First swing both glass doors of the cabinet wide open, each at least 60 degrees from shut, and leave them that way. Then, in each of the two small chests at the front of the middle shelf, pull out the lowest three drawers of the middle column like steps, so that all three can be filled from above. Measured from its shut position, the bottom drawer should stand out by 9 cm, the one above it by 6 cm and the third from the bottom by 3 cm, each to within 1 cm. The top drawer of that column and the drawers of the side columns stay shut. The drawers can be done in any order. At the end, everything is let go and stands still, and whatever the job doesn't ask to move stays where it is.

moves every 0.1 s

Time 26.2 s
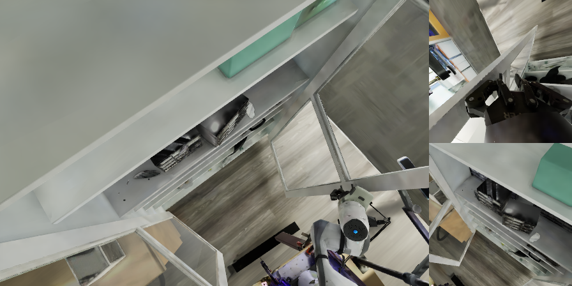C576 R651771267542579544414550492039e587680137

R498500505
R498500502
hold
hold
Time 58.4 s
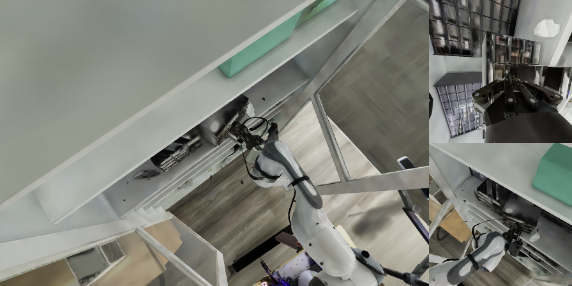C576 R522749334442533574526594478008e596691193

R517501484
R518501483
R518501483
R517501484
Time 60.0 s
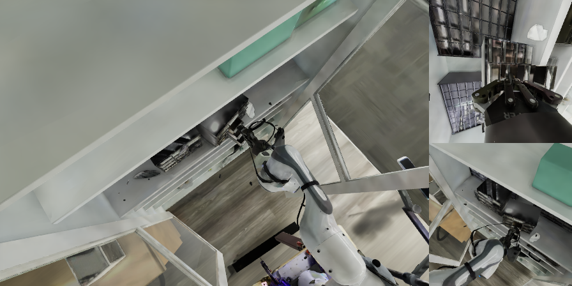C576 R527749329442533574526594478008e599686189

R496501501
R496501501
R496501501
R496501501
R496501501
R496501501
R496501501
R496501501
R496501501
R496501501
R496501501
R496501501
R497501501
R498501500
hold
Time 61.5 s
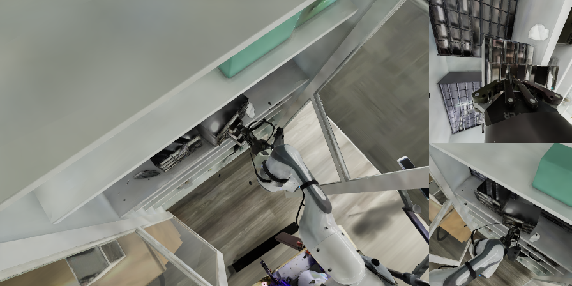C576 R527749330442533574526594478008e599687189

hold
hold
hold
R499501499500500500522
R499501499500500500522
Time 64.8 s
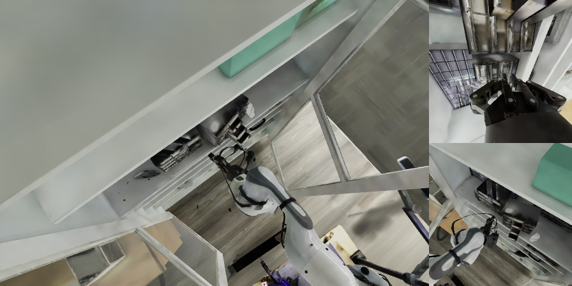C576 R494757298428536559524593472019e594684182

R458516490501496504500
R458517492502496504500
R461515494502496503500
R465513496502497503500
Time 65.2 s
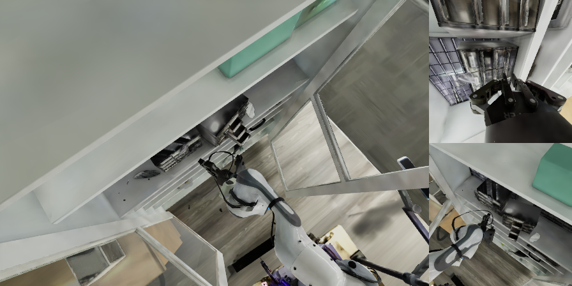C576 R483763293425536555523593470019e590688184

R470510498502498503500
R478505501503499503500
R481503502503499502500
R484501502503499502500
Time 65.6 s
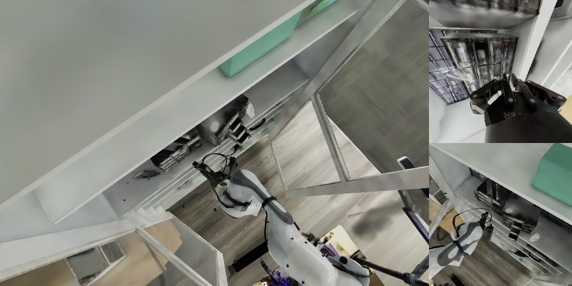C576 R477767291423536553522593470019e587690186

R485500502503499502500
R485500502503499502500
R486501502503499502500
R486501502503499502500
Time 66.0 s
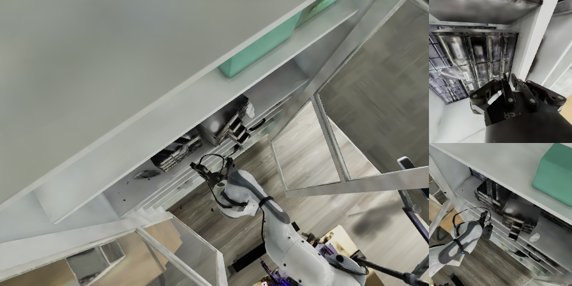C576 R474768290423536552522593470019e585692187

R487501502503499502500
R488500502503499502500
R490498503503500502500
R492497504504500502500
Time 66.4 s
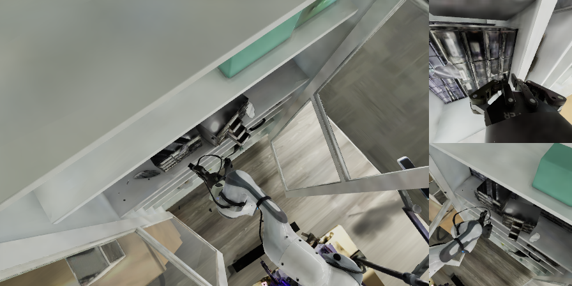C576 R472770290422536552522593469019e584692187

R494496504504500502500
R495496505504500502500
R496495505504500502500
R496495505503500502500
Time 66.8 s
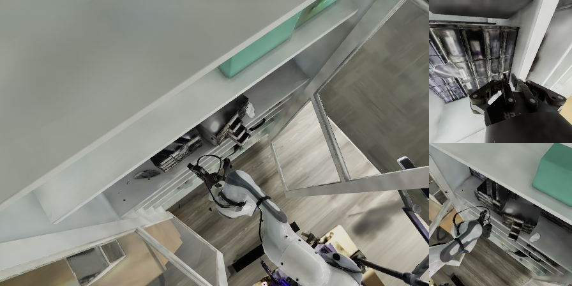C576 R471769289422534552521593470019e584693187

R498497505503500501500
R499498504
R500499503
hold
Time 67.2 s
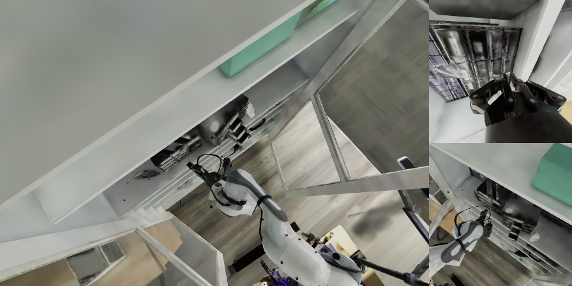C576 R471768291421533553520594472019e584693188

hold
hold
hold
hold
hold
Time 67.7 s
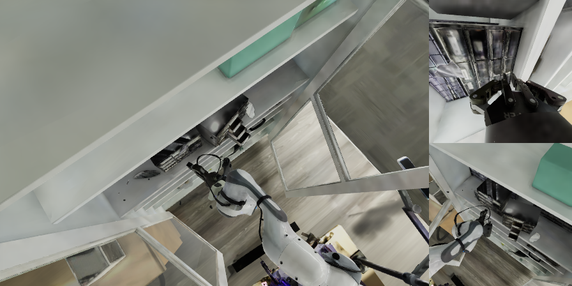C576 R471768291421532553520594473019e584693188

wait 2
R496502505
R491504511
R492505511
R490507513
R490508514
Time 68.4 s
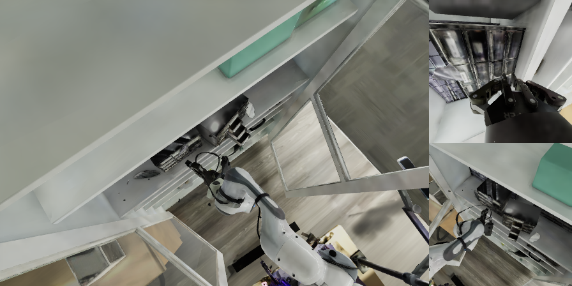C576 R469769293421531553520594473019e582696189

R490507514
R493506511
R494504509
R494503508
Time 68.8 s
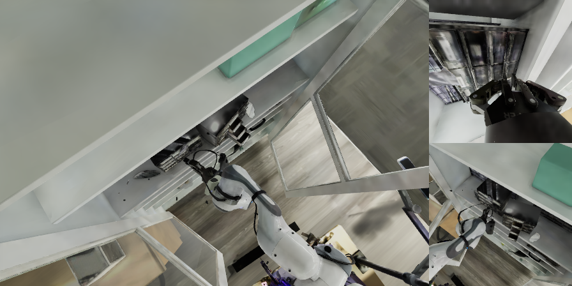C576 R467770297421531553520595475019e580699192

R494502508
R493502508
R492503508
R494503506
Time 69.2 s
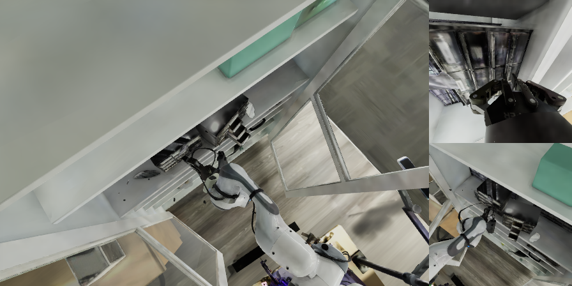C576 R465770299421531553520595475019e579701193

R496503504
R497502503
R497502503
R497502503
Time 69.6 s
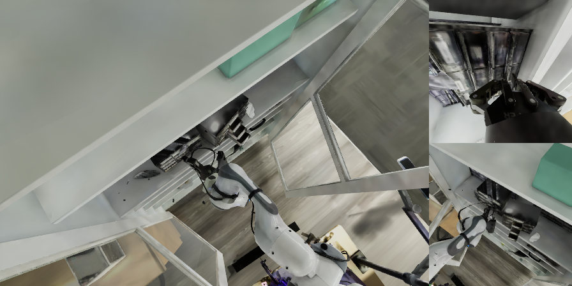C576 R465770299421532553521594474019e579701193

R497502503
R497502503
R497502503
R497502503
R497502503498500500480
R497502503498500500480
R498502503498500500483
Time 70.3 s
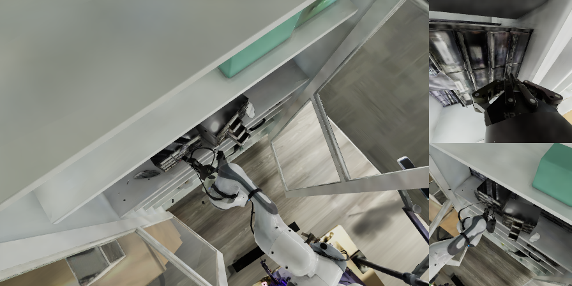C576 R465770299421532553521594474008e579702193

R499502502498501500492
R499502502498501500492
R499502502499501500492
R499502502
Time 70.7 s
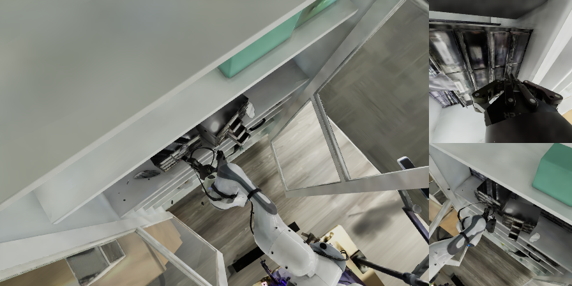C576 R464770299422532553521594473008e578702193

R499502502
R499502502
R499502502
R507501491
R515501480
R523501470
R529501462
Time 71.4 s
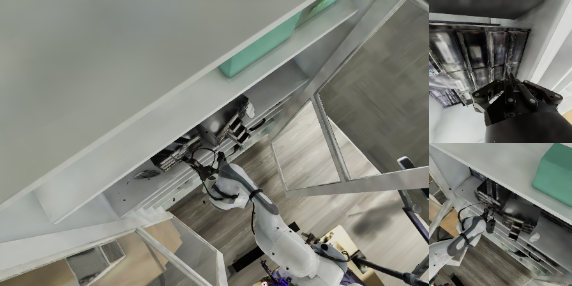C576 R466770297422532554520594473008e579700192

R531501459
R531501460
R527501465
R524501468
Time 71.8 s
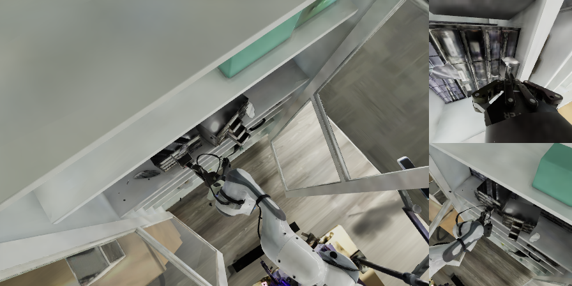C576 R470770291422532554520594472008e583694188

R522501472
R520501474
R519501476
R518501477
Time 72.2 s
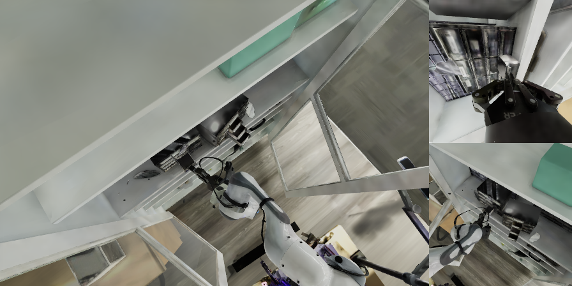C576 R473770287422533553520594472008e585691186

R518500477
R517500478
R515500481
R513500483
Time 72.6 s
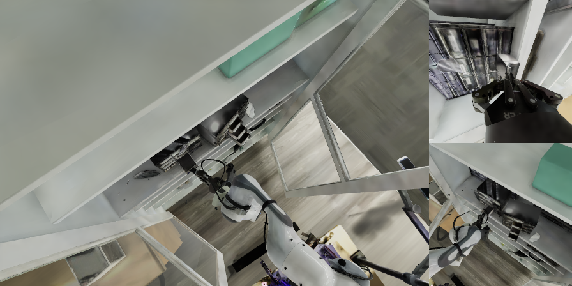C576 R475770285422533553520594472007e586689184

R512500485e505489485
R511500486
R511500487
R510500487
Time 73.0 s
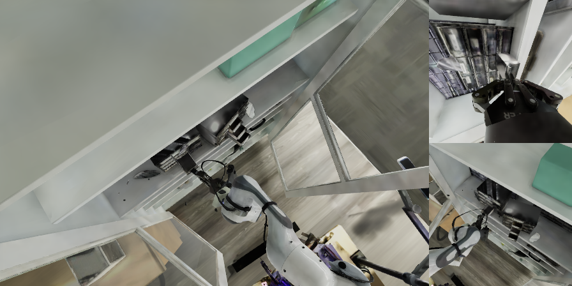C576 R476770284422533553521594473008e586689182

R509500488
R508500491
R505500494
R503500497
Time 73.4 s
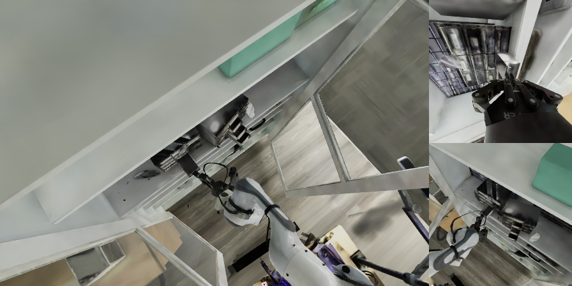C576 R478770281422533553521594472008e587687180

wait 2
R499500502
R499500503
R498500503
R498500503
R498500503
R499500503
R498500503
R498500503
R498500503
R498500503
R498500503
R498500503
R499500502
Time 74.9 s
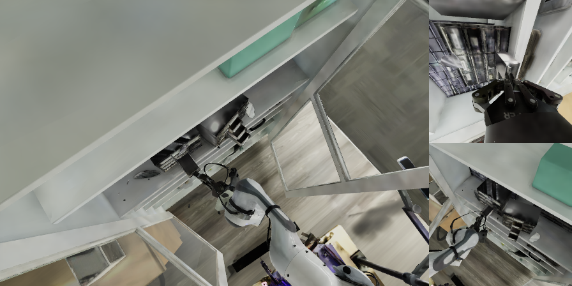C576 R478770281422533553521594473007e588686180

R499500502
hold
hold
hold
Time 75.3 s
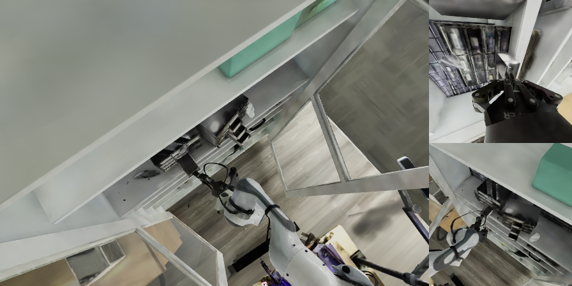C576 R478770281422532553520594473007e588687180

hold
hold
R501500500499500500522
R501500500499500500522
R501500500499500500521
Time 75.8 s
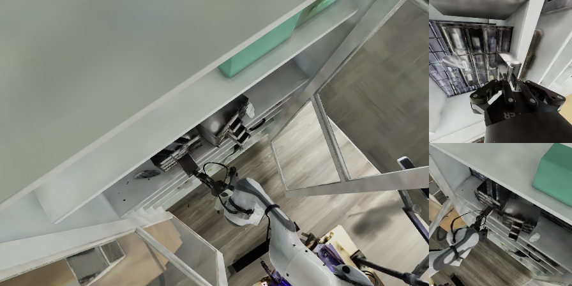C576 R477769282422532553520594473017e587687180

R502504498499500499512
R503506497
R503507497
R503506497
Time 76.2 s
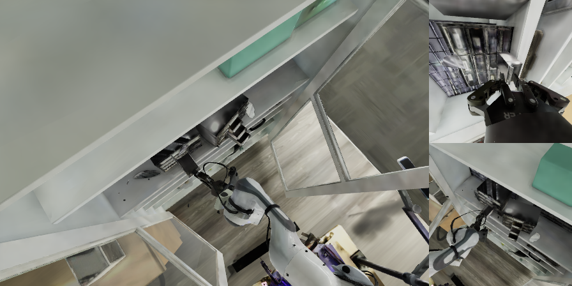C576 R477769282422532553520594473029e587687181

R503505497
R502503498
R501501498
hold
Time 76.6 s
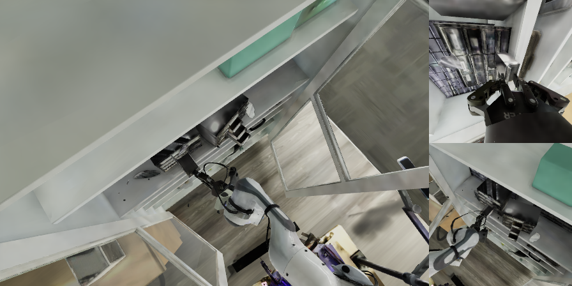C576 R478770282422533553521594473029e587687180

hold
R507499490
R513498481
R515488478
R514476479
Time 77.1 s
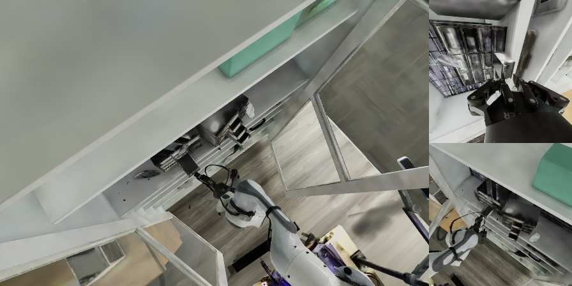C576 R480771279422535553522593471029e589685179

R510460485501500502490
R507452491500500502490
R498461503500500501493
R490472513
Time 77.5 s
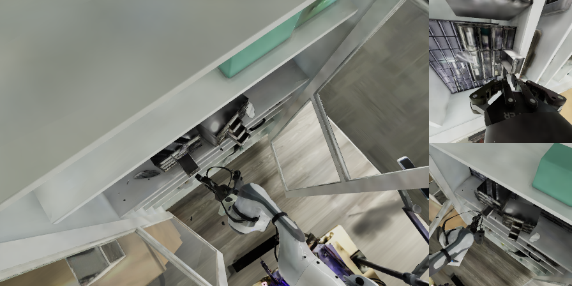C576 R481760277422533553522594473019e592682175

R480488526
R472500536
R470507538
R469510540
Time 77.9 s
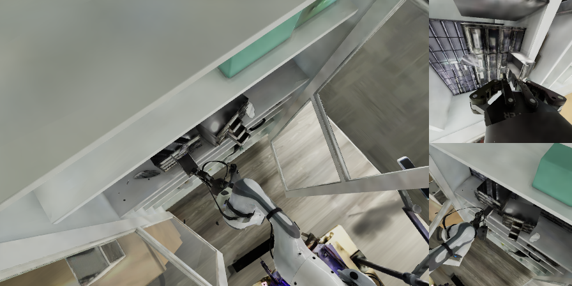C576 R476758284421533552522594473019e589685179

R470509538
R473505534
R478502526
R481501522
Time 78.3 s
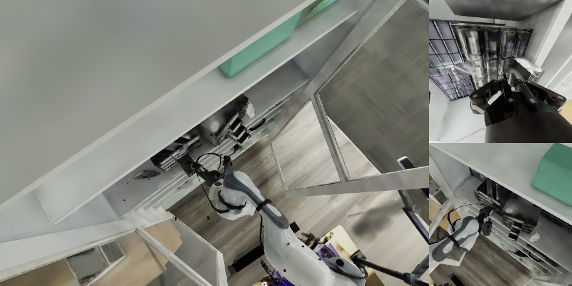C576 R471760291422534552522594473019e584691185

R483500519
R484500518
R486500516
R488501513
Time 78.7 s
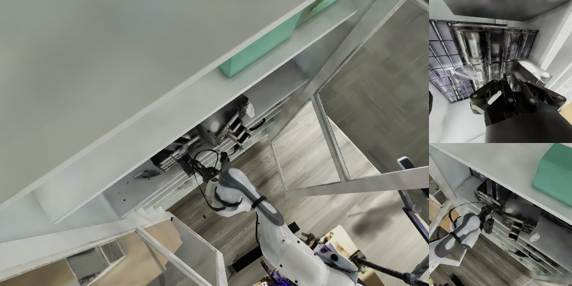C576 R468759295422534552522594473019e582694188

R489501512
R488501511
R488501512
R488501511
